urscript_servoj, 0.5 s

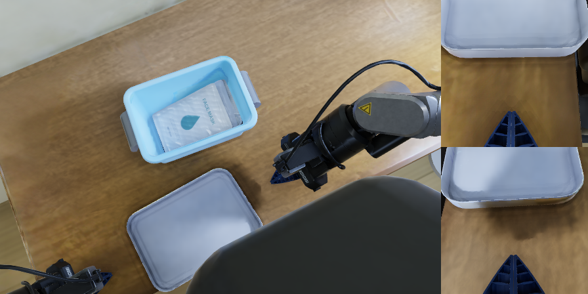R joints -22 -73 53 -106 75 -42 7, 236 -168 31, -4 64 -77, 100 6 0, 0. L joints 7 68 -23 -107 -78 -51 0, 211 237 30, 6 -64 -77, -100 -7 -2, 0. Camera 145 10 853, 24 -12 -96, -44 -90 0
servoj([-0.3835, -1.2813, 0.9244, -1.8478, 1.3063, -0.7280, 0.1267]) # right
rq_move(255) # right
servoj([0.1195, 1.1927, -0.3972, -1.8598, -1.3606, -0.8936, -0.0035]) # left
rq_move(255) # left

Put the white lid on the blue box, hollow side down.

servoj([-0.4240, -1.2143, 0.9797, -1.8665, 1.4193, -0.6922, 0.2472]) # right
servoj([0.0588, 1.1422, -0.4707, -1.8913, -1.4640, -0.8671, -0.1062]) # left
